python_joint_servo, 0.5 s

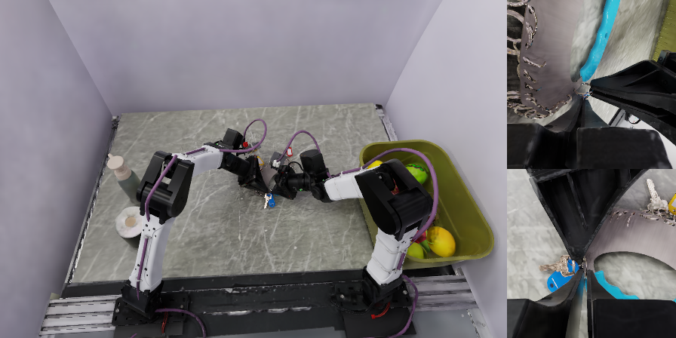R joints 22 106 45 21 -37 -24, 348 -65 37, 34 78 -52, 91 -41 -3, 5. L joints -28 134 93 -25 46 -29, 359 -34 35, -8 -78 -62, -13 -61 78, 2. Camera -141 19 881, 57 -2 -82, -6 -100 -2
right.servo_j([0.384, 1.854, 0.794, 0.365, -0.643, -0.427])
right.gripper.move(0.005)
left.servo_j([-0.480, 2.333, 1.626, -0.433, 0.806, -0.502])
left.gripper.move(0.002)

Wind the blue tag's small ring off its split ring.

right.servo_j([0.385, 1.858, 0.784, 0.387, -0.643, -0.426])
right.gripper.move(0.004)
left.servo_j([-0.470, 2.358, 1.632, -0.427, 0.838, -0.500])
left.gripper.move(0.000)
